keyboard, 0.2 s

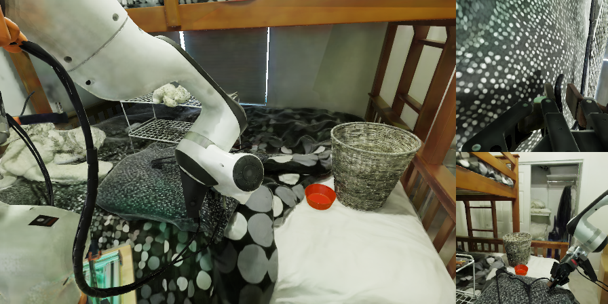R -93 430 615, -36 55 76, -14 -83 54, 20. Camera 629, -2 48 88, 100 5 0

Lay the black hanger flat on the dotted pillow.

> z29
